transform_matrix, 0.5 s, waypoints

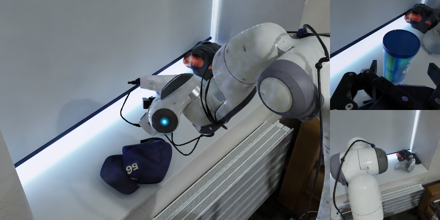R 702 16 207, 72 -48 -50, -55 -83 0, 88. Camera -168 588 1081, 63 -41 -66, -55 -84 0
matrix: 0.418 -0.551 0.722 0.702 -0.271 -0.834 -0.480 0.016 0.867 0.004 -0.498 0.207; gripper: 0.088

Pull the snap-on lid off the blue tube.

matrix: 0.423 -0.553 0.718 0.730 -0.275 -0.833 -0.480 -0.005 0.863 0.006 -0.505 0.207
